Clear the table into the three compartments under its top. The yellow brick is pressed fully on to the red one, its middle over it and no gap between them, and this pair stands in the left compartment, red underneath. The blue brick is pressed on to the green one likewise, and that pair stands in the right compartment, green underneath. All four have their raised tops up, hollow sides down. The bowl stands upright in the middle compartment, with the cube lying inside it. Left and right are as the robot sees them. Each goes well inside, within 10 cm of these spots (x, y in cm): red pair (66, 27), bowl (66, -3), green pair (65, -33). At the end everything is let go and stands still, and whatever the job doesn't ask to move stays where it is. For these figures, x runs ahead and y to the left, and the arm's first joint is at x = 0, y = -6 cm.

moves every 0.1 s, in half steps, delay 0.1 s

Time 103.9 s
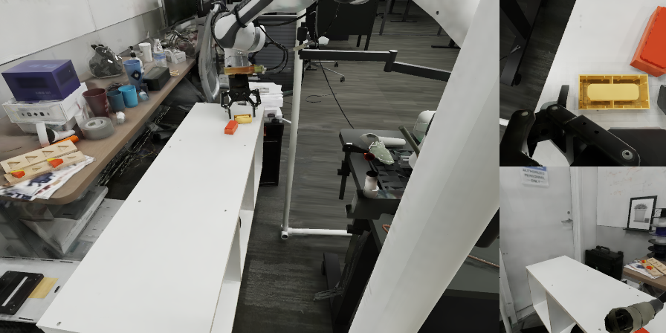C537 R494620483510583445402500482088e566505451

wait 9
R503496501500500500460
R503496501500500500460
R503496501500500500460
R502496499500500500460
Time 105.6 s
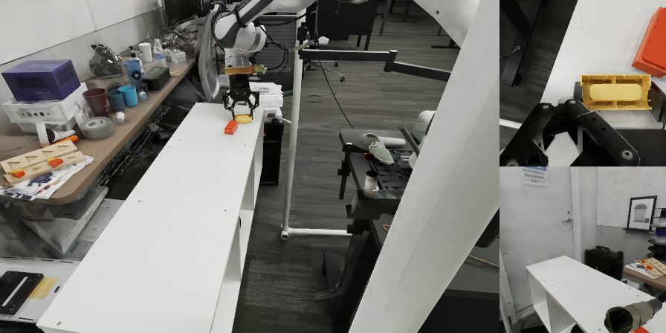C537 R494620483510583445402500482064e567504451

R496444498514504503490
R497426492520506501490
R496432479530508502490
R497442466536510500490
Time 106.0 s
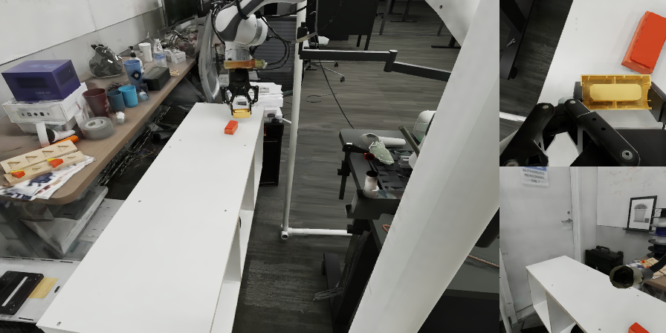C537 R492614484506586450401497484064e568497449

R498466453545514499490
R504484447553516496490
R507494445556516494490
R506498443557516496490
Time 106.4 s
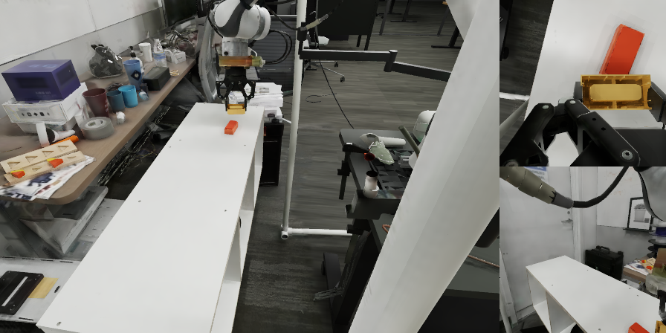C537 R487609478500595468401496490064e569482439

R504496447557516496490
R500494452558518498490
R497492459555518497490
R492492462554518498490
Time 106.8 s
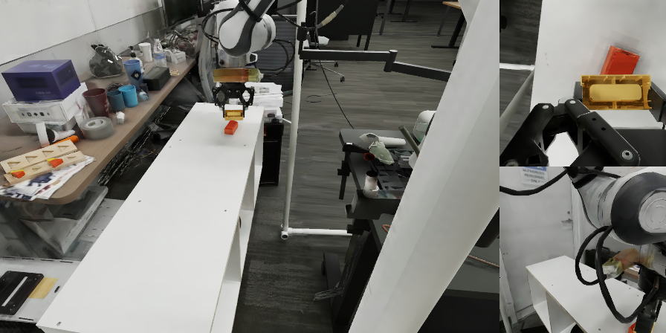C537 R486610469499600495400499496064e568473424

R487492466554518498490
R484492468552516499490
R479492468554516498490
R475492469554516498490
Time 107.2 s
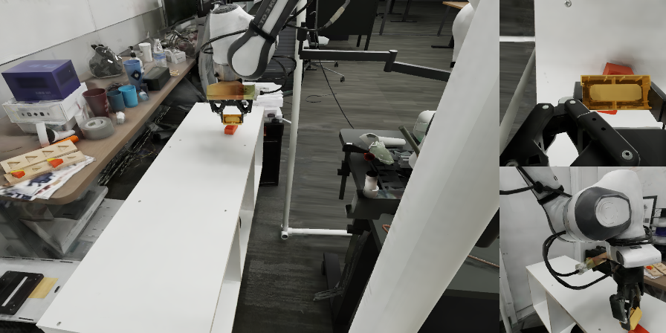C537 R485610461501598520400501504064e565471409

R467494472557516496490
R461498473560516496490
R459500474563516494490
R455496475565516493490
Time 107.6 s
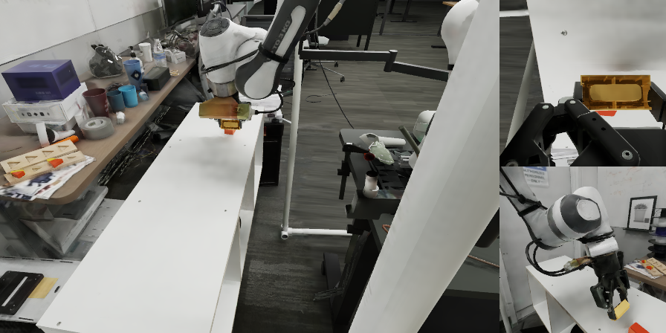C537 R485609453505591541401501511064e563473392

R448492479566514490490
R442488481566514490490
R440492489562512493490
R441498494559510495490
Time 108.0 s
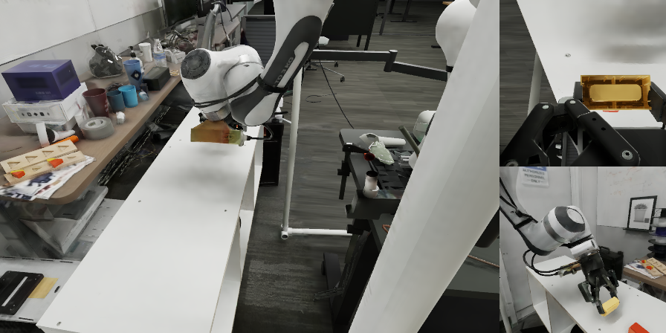C537 R484611445515579560402503520064e560482376

R443506501550506496490
R447512506544504497490
R452510510537502497490
R456506513531500499490
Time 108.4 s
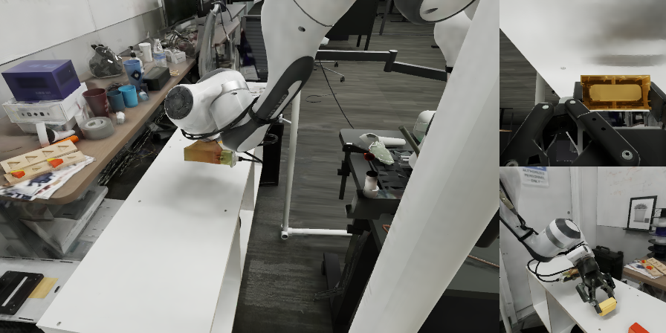C537 R482615443520567572403503525064e556494368

R458502509526500500490
R459498508523500502490
R462494504520500501490
R463494503518498502490
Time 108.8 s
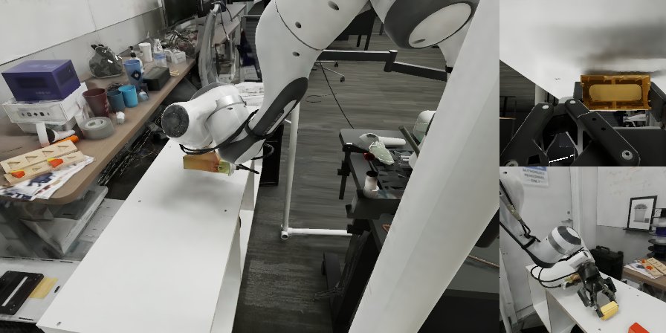C537 R481618444522562575403503526064e554500366

R465496501516498502490
R467500500516498502490
R467502500516498502490
R468502499514498503490
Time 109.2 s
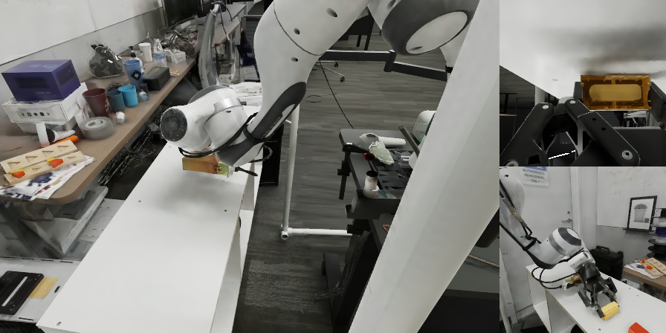C537 R481618445523560577404503526064e554502366

R468502499513498501490
R468502499511496502490
R470502498511496502490
R470502498511496502490
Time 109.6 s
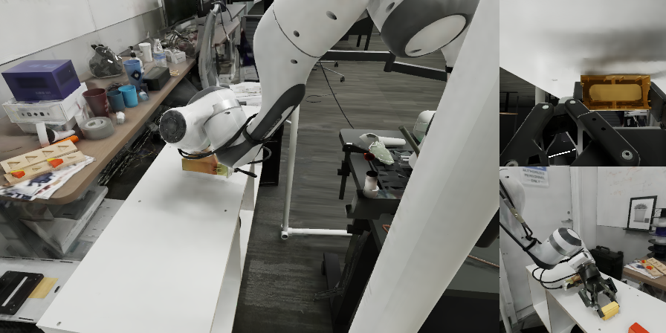C537 R480618445523560577404502527064e554503366

R470502498511496502490
R472502494508496502490
R477502494506496501490
R483502492
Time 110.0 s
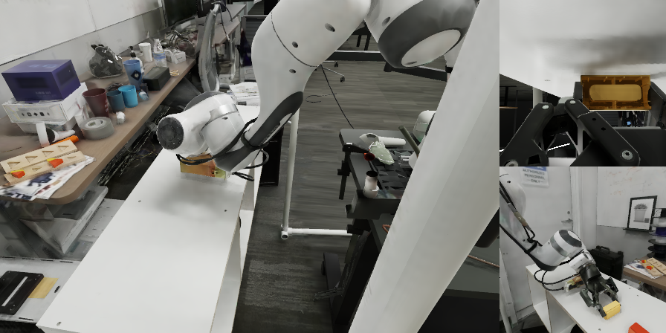C537 R478619446522556580404501526064e553506365

R488502493
R490502492
R493502493
R494502494
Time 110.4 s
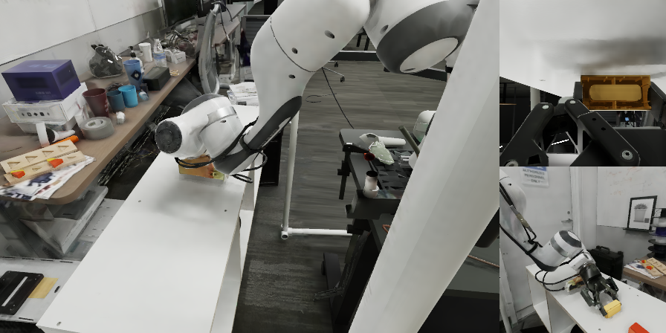C537 R477618445522555581403501526064e553508365

R496502493
R496502493
R496502493
R496502493
R497502495
R497502495
R499502496
R499502496
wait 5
R501502497498500501524
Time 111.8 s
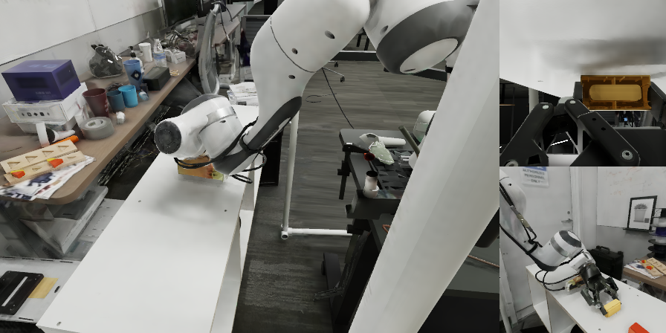C537 R476619445521555581403500525064e553508365

R501502497498500501524
R502500499498500501524
R507496503500502500518
R508476512496504501508
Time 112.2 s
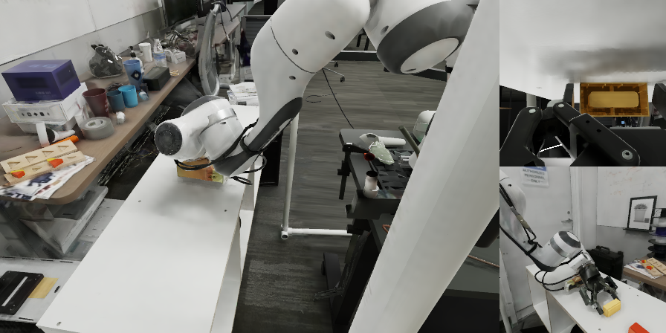C537 R476620443520556580403500524084e553508365

R508462512491504501500
R507454510479504504500
R507450507468502507500
R511460505456502510500
